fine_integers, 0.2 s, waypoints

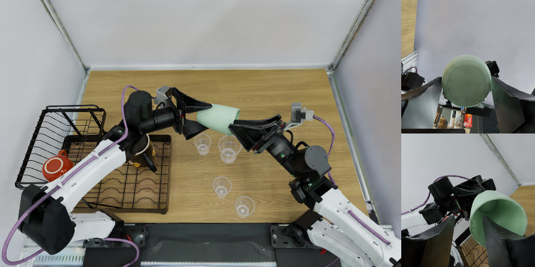R 213 -76 365, 61 71 35, 72 -31 -62, 39. L 269 4 328, 41 -90 -16, 28 -4 96, 67. Camera -169 1 969, 51 2 -86, 1 -100 -2
21330,-7612,36519,-13247,-921,-13472,3932,26877,405,32764,16333,5721,1354,6688

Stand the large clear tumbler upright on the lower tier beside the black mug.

21023,-10999,34223,-14319,-1689,-13214,3948,27712,5929,33446,17278,5801,3577,2636
